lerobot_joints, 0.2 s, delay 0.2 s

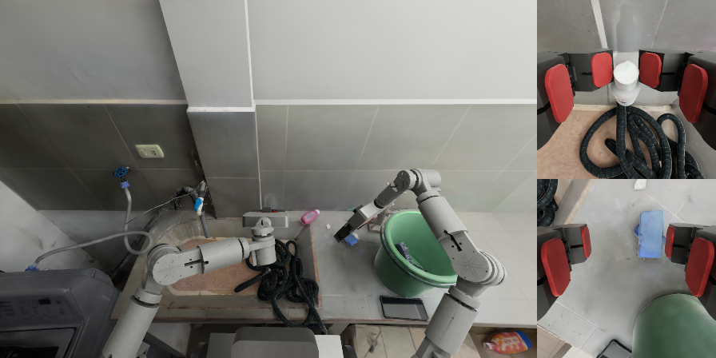R joints -131 -67 -60 52 -29 84 -28, 568 -345 143, 20 14 -97, 56 -83 0, 106. L joints 153 -112 -143 -57 -94 55 -83, 654 31 165, 68 -3 -73, -5 -100 -1, 10. Camera -46 2 1109, 70 3 -71, 2 -100 -2
{"right_j1.pos": -130.9, "right_j2.pos": -66.9, "right_j3.pos": -59.8, "right_j4.pos": 51.8, "right_j5.pos": -29.4, "right_j6.pos": 83.6, "right_j7.pos": -27.8, "right_grip.pos": 100, "left_j1.pos": 153.1, "left_j2.pos": -111.5, "left_j3.pos": -143.2, "left_j4.pos": -57.2, "left_j5.pos": -93.7, "left_j6.pos": 54.7, "left_j7.pos": -82.8, "left_grip.pos": 10}

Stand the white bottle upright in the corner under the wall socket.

{"right_j1.pos": -130.9, "right_j2.pos": -66.9, "right_j3.pos": -59.8, "right_j4.pos": 51.8, "right_j5.pos": -29.4, "right_j6.pos": 83.6, "right_j7.pos": -27.8, "right_grip.pos": 100, "left_j1.pos": 135.7, "left_j2.pos": -95.4, "left_j3.pos": -142.3, "left_j4.pos": -85.4, "left_j5.pos": -95.3, "left_j6.pos": 48.3, "left_j7.pos": -85.9, "left_grip.pos": 1}
